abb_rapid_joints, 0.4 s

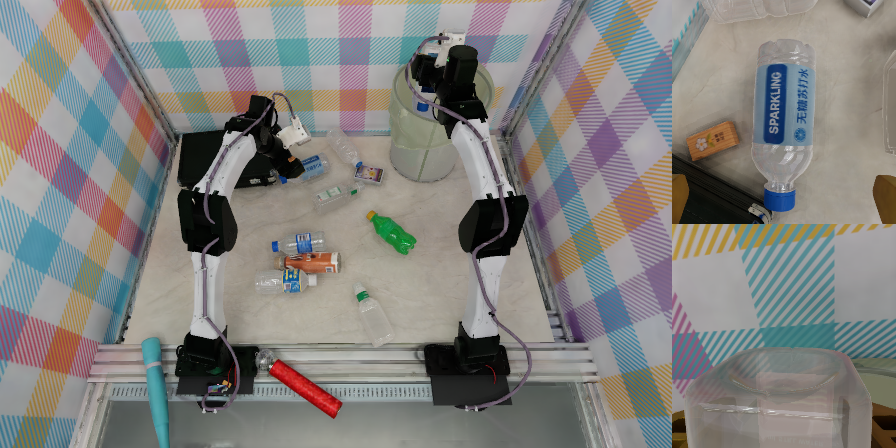R joints 7 127 131 -13 -1 7, 656 -228 374, 98 13 -15, 11 -99 -13, 50. L joints -12 133 128 -55 17 47, 544 138 141, 38 -39 -84, -86 -48 -17, 92. Camera -159 -1 970, 50 1 -87, 0 -100 -2
T_ROB_R: MoveAbsJ [6.6,126.8,131.3,-12.9,-1.5,7.2], vmax, fine, tool0;
T_ROB_R: g_MoveTo 49.6;
T_ROB_L: MoveAbsJ [-12.2,133.2,127.8,-55.1,17.5,46.7], vmax, fine, tool0;
T_ROB_L: g_MoveTo 92.0;

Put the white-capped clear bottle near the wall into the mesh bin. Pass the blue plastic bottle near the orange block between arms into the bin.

T_ROB_R: MoveAbsJ [7.3,128.9,127.6,-9.3,-0.5,5.6], vmax, fine, tool0;
T_ROB_R: g_MoveTo 78.0;
T_ROB_L: MoveAbsJ [-11.8,133.5,127.2,-56.1,16.2,48.5], vmax, fine, tool0;
T_ROB_L: g_MoveTo 93.0;
